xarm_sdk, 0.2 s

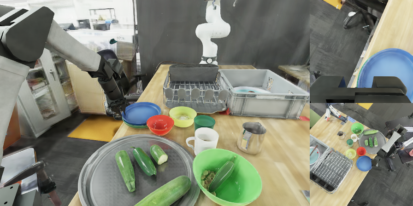R 357 336 44, 28 37 -89, 95 -22 21, 15. Camera 242 -279 405, 37 81 -46, 90 -43 -5
arm.set_servo_cartesian([357.1, 336.3, 44.2, 166.9, -24.5, 82.3])
arm.set_gripper_position(169)

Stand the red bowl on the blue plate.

arm.set_servo_cartesian([355.7, 337.8, 63.6, 165.8, -25.5, 83.1])
